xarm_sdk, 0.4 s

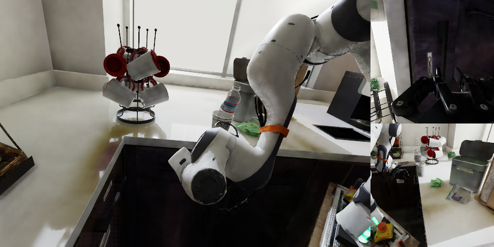R 510 241 -76, 59 -56 -57, -42 39 -82, 32. Camera 172 682 369, 60 -69 -41, -71 -69 12
arm.set_servo_cartesian([510.3, 241.2, -76.0, -125.1, -0.3, -133.3])
arm.set_gripper_position(311)

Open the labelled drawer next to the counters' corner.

arm.set_servo_cartesian([525.2, 230.5, -88.8, -125.0, -0.1, -133.4])
arm.set_gripper_position(306)
